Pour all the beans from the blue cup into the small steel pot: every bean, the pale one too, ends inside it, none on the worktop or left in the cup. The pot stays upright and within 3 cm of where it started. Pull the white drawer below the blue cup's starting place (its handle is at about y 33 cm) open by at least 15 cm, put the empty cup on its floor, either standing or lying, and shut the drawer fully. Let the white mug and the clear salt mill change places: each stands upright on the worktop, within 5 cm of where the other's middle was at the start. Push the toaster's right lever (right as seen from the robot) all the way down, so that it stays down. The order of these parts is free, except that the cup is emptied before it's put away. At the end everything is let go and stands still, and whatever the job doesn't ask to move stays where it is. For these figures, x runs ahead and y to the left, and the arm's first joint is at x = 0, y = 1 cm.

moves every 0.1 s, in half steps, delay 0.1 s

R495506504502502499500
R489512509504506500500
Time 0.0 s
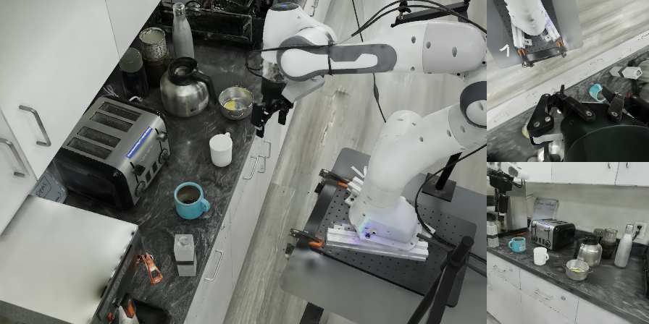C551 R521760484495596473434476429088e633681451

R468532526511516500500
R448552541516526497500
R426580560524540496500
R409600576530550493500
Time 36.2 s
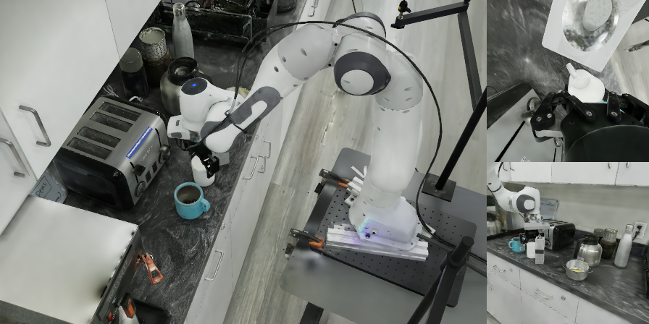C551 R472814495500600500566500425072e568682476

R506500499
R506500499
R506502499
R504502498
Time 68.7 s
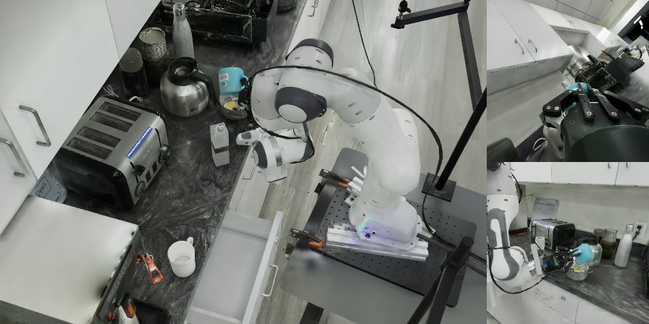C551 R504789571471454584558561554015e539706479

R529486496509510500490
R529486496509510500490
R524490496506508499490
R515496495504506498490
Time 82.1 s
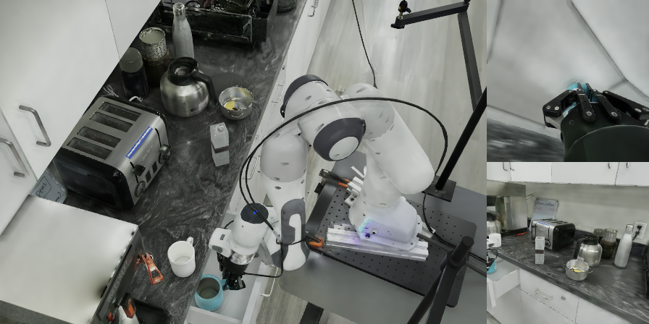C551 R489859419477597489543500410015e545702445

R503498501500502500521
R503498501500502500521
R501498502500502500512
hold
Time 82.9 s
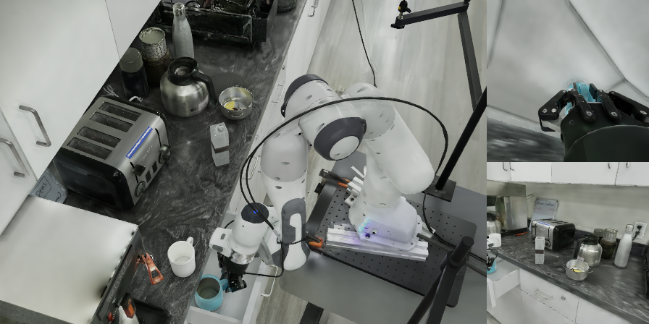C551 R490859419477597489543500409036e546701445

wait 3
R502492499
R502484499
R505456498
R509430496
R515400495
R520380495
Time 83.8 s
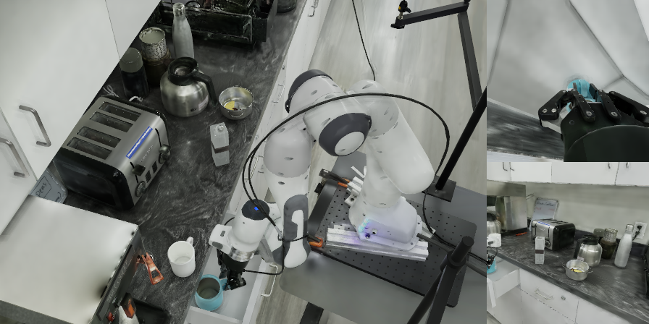C551 R489853419475596489542500409036e550697446

R526364495501500493464
R529358496502500490464
R527366497503500488468
R525376502506500489477
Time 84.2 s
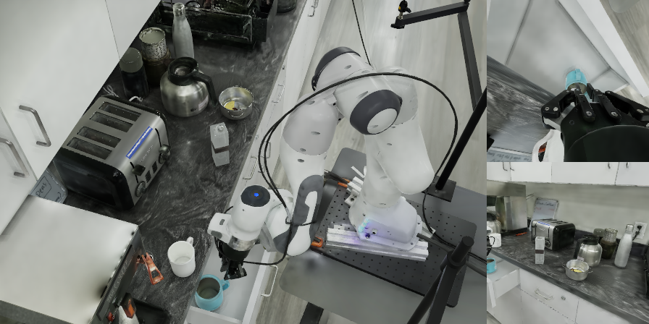C551 R490835418478597490543500410019e564685451

R521408504504500489486
R518438501503500492495
R515470500
R510490498
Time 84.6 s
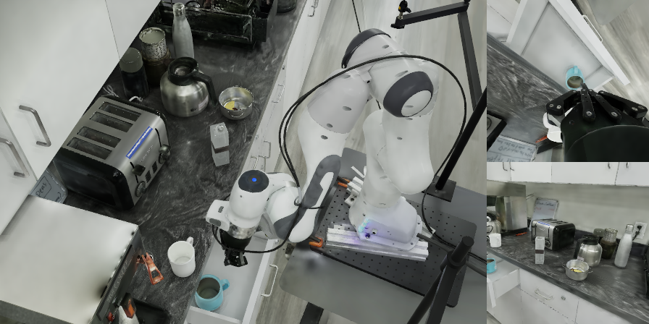C551 R492821418481598492543501410000e578678455

R507500497
R505502496
R502502495
R501500493
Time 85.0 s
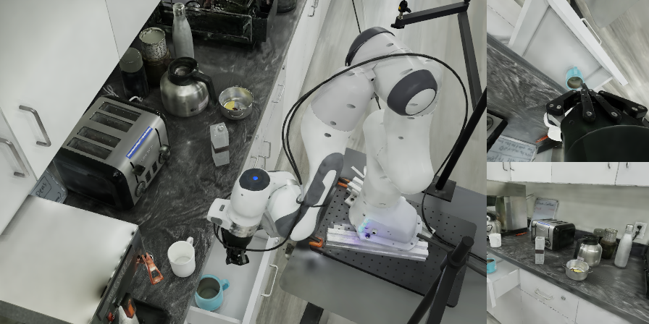C551 R493820419482598492543501410000e580678456

R499500494
R496500495
R495498498
R493498499
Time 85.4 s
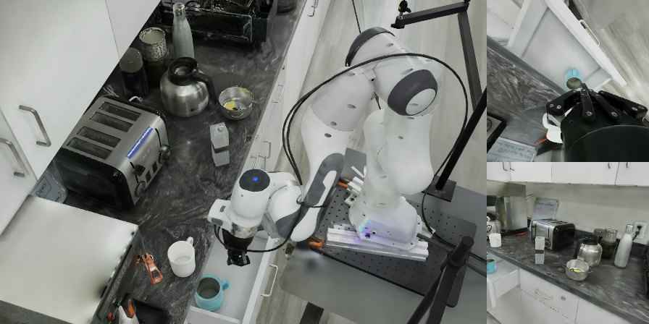C551 R494820418483598492542500409000e580678456

R495498498
R495500498
hold
hold
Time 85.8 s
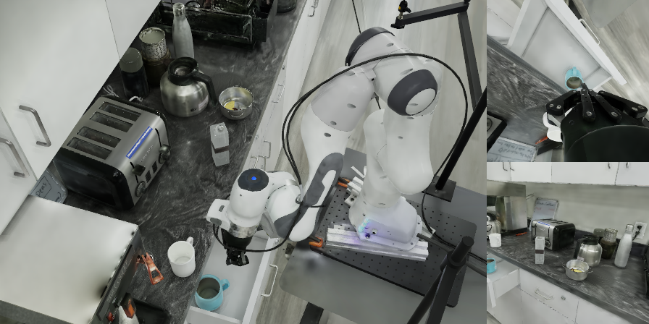C551 R494820418483598492542500409000e580678456

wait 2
R506504495498502501500
R512506488497504499500
R535510465493516499500
R557514446488526499500
R583520421483540497500
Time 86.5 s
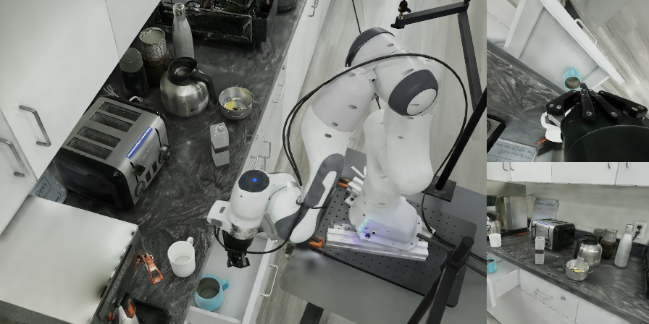C551 R495820415484598491539498408000e581678455

R600520405479548498500
R607522401479552498500
R608522403478554499500
R590540422480548500500
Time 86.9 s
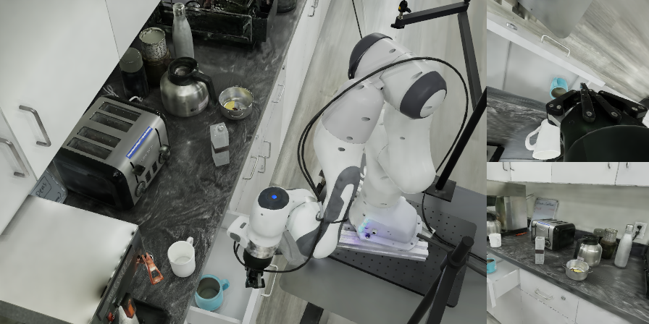C551 R509824400485598485518488402000e582678452

R571562439483540501500
R542592466489528500500
R519616485494520501500
R489616500496514502500
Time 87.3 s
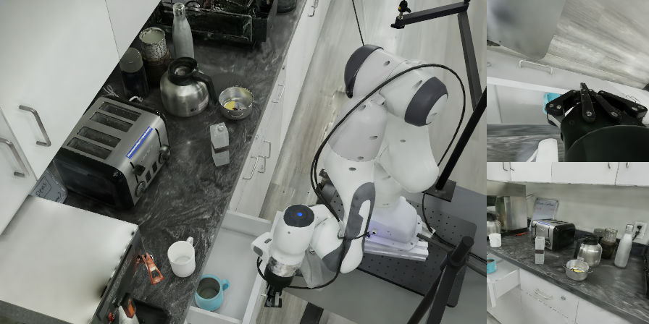C551 R520831391484597481502481402000e578680446

R467608508497510503500
R445580509497506503500
R431554511
R415538516501504508500
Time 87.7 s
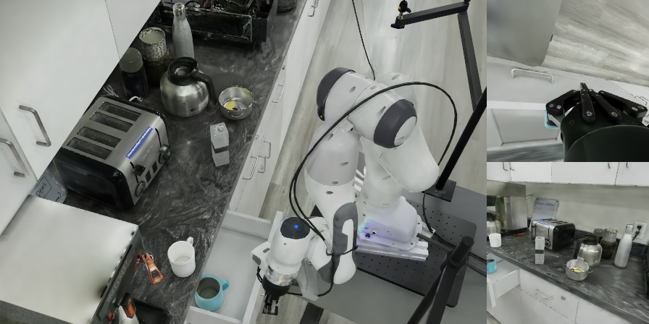C551 R518845392484597481496480402000e565688439

R406530520505506515500
R500500500500500500500
R500500500
R511498500
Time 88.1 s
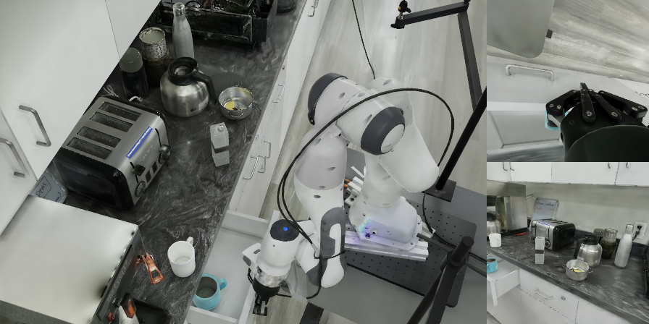C551 R513848393483597482494480402000e561691438

R507498506
R506498508
R505498506
R505498506
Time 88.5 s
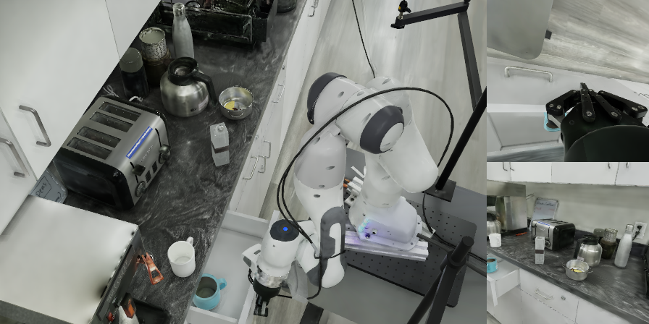C551 R513847393484597481494480402000e560691439

R501500508
R498500510
R491500513501498502500
R484502514502498504500
R477502512500496504500
R469504514501496506500
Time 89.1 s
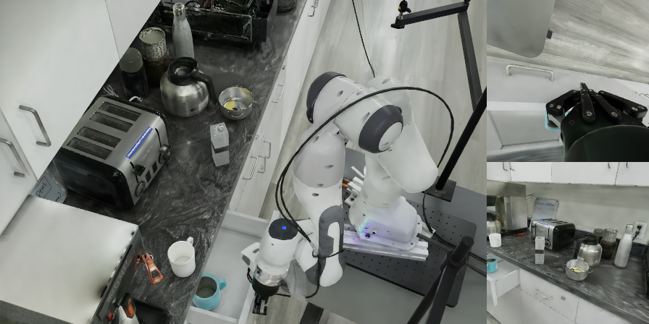C551 R512847394484597481494480402000e560691439

R448510521504498509500
R428518526507502515500
R405528532512508521500
R387538536515512524500
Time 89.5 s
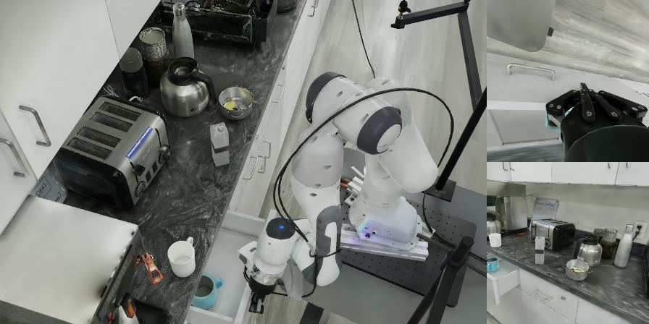C551 R508848395482597483495482402000e560692438

R378542535517512528500
R372542531517512532500
R365538532517512534500
R360534535517514534500
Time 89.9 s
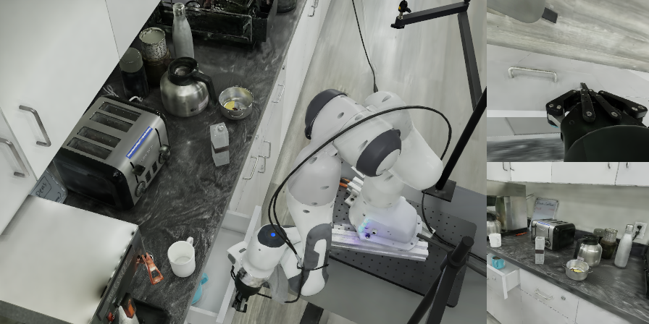C551 R496852400473596491490488401000e559698428

R362528534517512534500
R365522532516512535500
R383516527513508529500
R400510521509504525500
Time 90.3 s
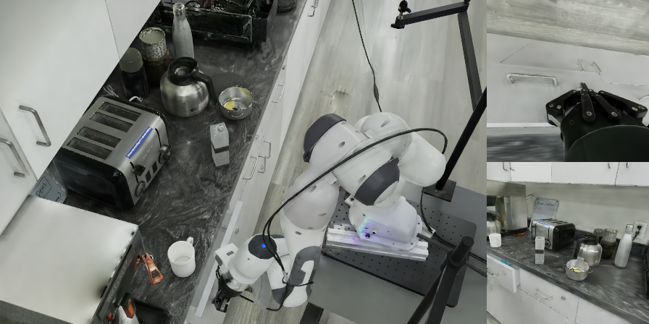C551 R481856405463593501483494402000e558706418

R418504517506502519500
R431498513505500515500
R438496513504500514500
R441494511503498512500
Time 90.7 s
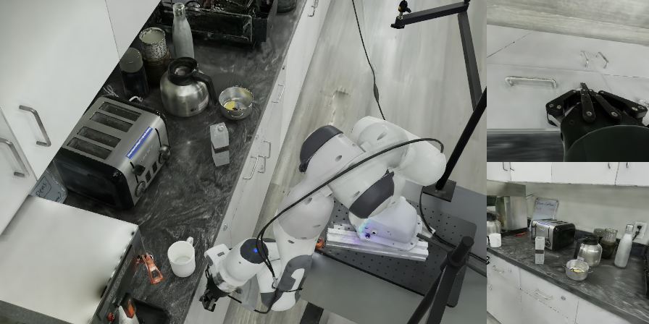C551 R473858407458591504482496402000e557712415

R441494511502498510500
R441494511502498510500
R438494513502498510500
R434494514502498510500
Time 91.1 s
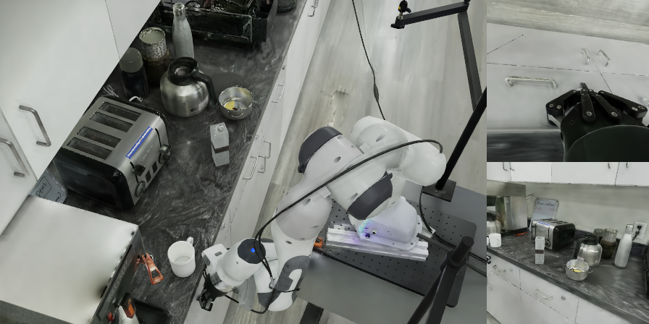C551 R471858407458591504482496402000e556712415

R434492514502498510500
R434492514503498512500
R434490514501498513500
R435490516501498513500
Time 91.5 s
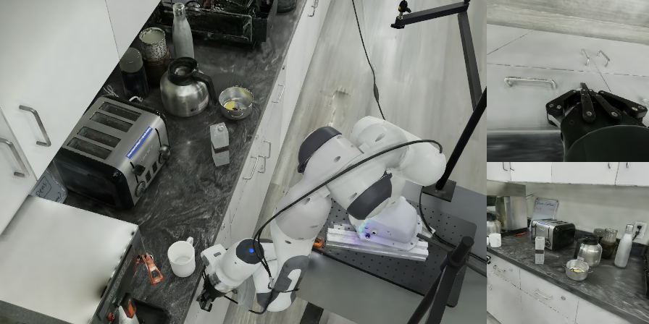C551 R471858407459591504482496402000e556712415

R435490516502498514500
R435490516504498514500
R435488516504498514500
R435488516504498514500
R471490504504498514500
R508490494504498514500
R516484493504498514500
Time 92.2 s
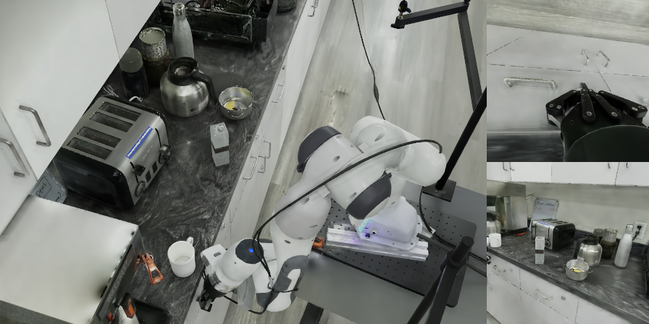C551 R471859407459591504481496402000e556712415

R523478492503498512500
R543454489503498512540
R559430489502498510540
R568402491501500508540
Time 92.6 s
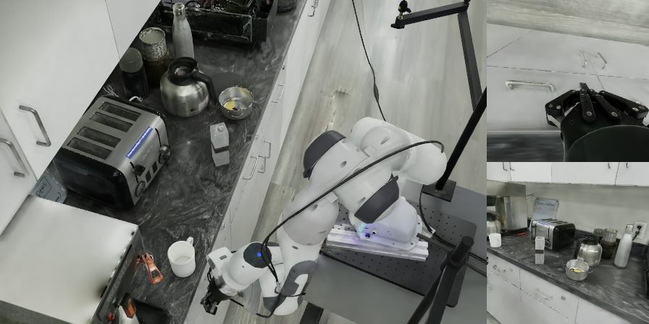C551 R475857405457590505482496402008e560711412

R575384491499500507540
R563396498500500504540
R552420503498498501540
R533448509500498500540
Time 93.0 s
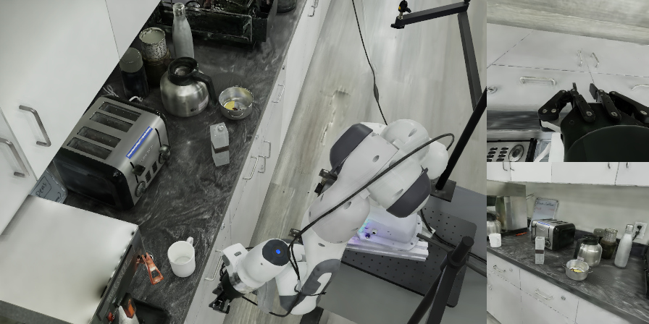C551 R483845402454589505482496402042e572704411

R519468513500500500540
R509478516500500500534
R507484510501500502525
R505484506501498502517
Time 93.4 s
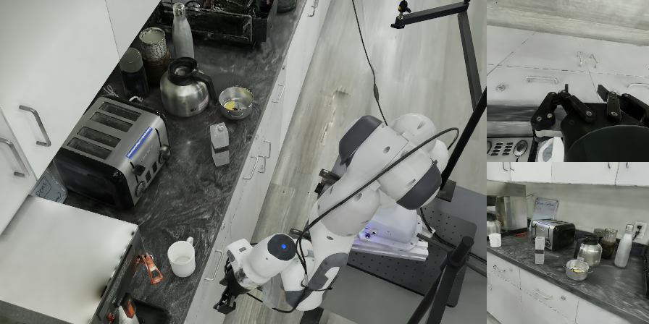C551 R485842403455589504482496402076e576700412

R504484505501498502508
R503484503
R504488500
R502492499
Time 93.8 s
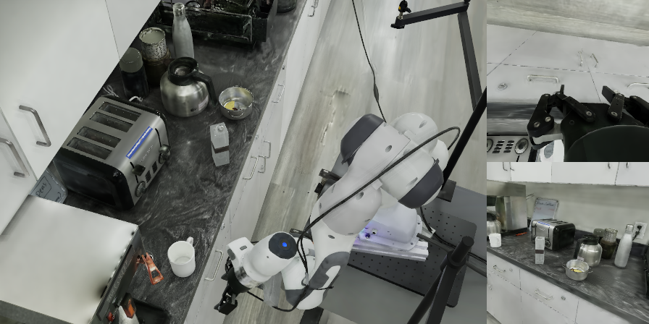C551 R486841403454589505483496402089e577699413

hold
hold
hold
hold
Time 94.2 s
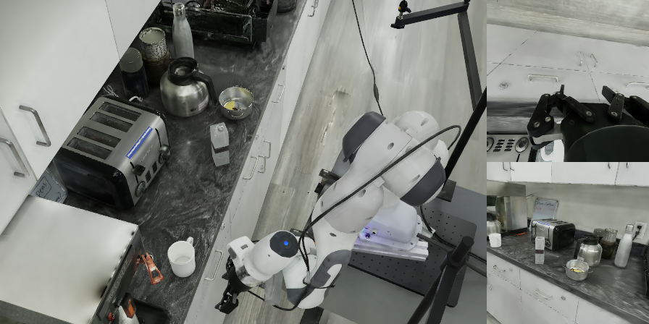C551 R486840403454589504483496402089e578698413

hold
hold
hold
hold
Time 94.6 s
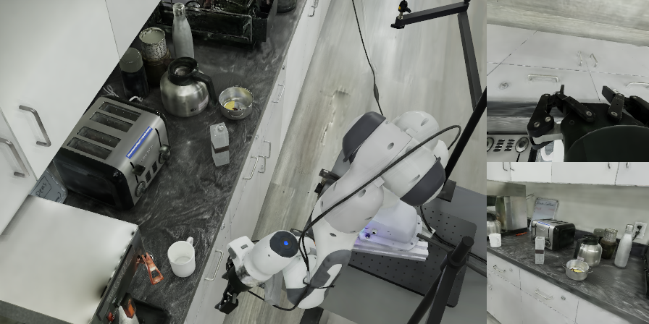C551 R486840403454589504483496402089e578698413

hold
hold
hold
hold
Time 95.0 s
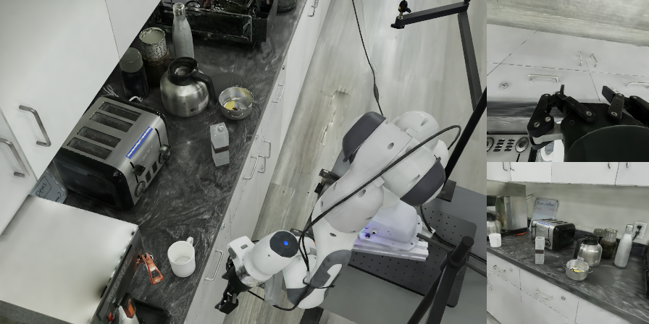C551 R486840403454589504483496402089e578698413

hold
hold
hold
hold
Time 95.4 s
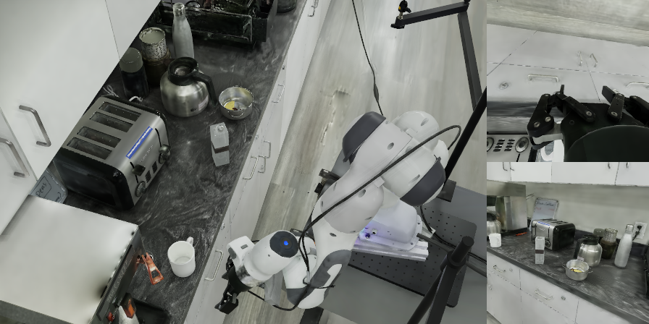C551 R486840403454589504483496402089e578698413

done
